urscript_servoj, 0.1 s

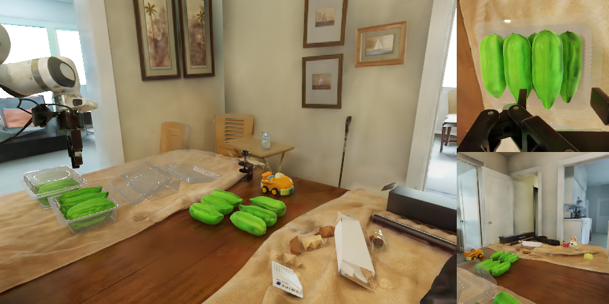R joints 66 50 -19 -62 4 88 56, 413 517 163, -10 -39 -92, 7 92 -39, 72. Camera 201 -448 435, 64 72 -27, 75 -66 -2
servoj([1.1474, 0.8698, -0.3237, -1.0776, 0.0687, 1.5351, 0.9748])
rq_move(49)

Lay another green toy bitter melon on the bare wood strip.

servoj([1.1278, 0.9159, -0.3135, -0.9961, 0.0818, 1.4783, 0.9662])
rq_move(48)
